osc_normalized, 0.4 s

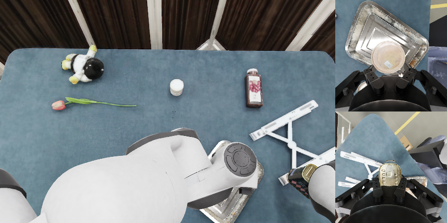R 339 -404 180, 1 0 -100, -80 60 -1, 51. L 332 -141 53, -2 -1 -100, -100 4 2, 85. Camera 236 2 843, 38 3 -93, 10 -99 1

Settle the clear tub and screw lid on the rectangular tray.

[0.000, 0.000, 0.005, 0.000, 0.000, 0.000, 0.75, 0.000, 0.000, 0.000, 0.000, 0.000, 0.000, -1.00]
